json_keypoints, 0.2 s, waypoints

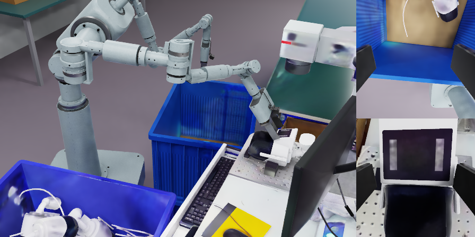R 787 -250 691, 56 -18 -81, -26 -97 4, 88. L 441 407 621, -4 0 -100, -1 -100 0, 88. Camera 515 -1621 1666, -9 82 -56, 99 11 0
{"right": {"points": [719.8, -228.4, 788.4, 800.8, -197.7, 689.3, 773.2, -302.0, 693.2]}, "left": {"points": [445.7, 407.4, 741.1, 440.2, 353.4, 621.3, 441.0, 461.3, 621.2]}}

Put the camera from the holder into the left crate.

{"right": {"points": [723.6, -216.5, 783.7, 803.7, -195.7, 681.5, 772.8, -297.8, 692.9]}, "left": {"points": [445.7, 407.3, 741.1, 440.2, 353.5, 621.2, 440.9, 461.1, 621.2]}}
